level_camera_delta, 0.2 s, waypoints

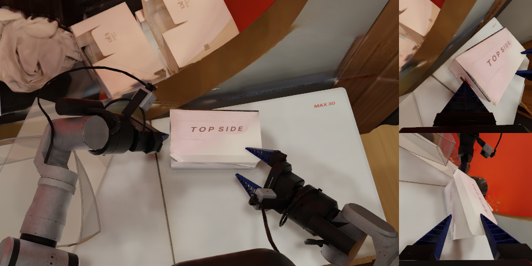R 105 1051 268, -74 33 58, 29 -63 72, 71. L -82 1068 343, 60 75 27, 73 -36 -58, 0. Camera 1168, 0 95 31, 100 0 0

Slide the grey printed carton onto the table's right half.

R500505500500500500499 L500500500500500500500
